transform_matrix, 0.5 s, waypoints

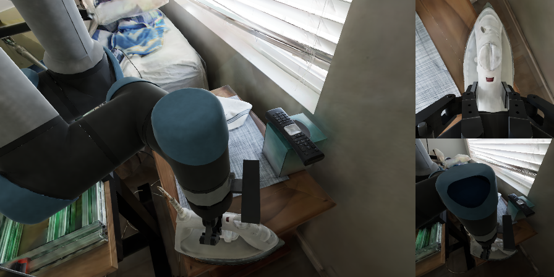R 277 -310 132, 1 0 -100, -52 -85 0, 32. Camera 248 -468 559, 18 65 -74, 91 -39 -13
matrix: 0.851 -0.525 0.005 0.277 -0.525 -0.851 0.002 -0.310 0.003 -0.004 -1.000 0.132; gripper: 0.032

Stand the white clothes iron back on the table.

matrix: 0.848 -0.530 0.000 0.276 -0.530 -0.848 0.002 -0.314 -0.001 -0.002 -1.000 0.124; gripper: 0.000
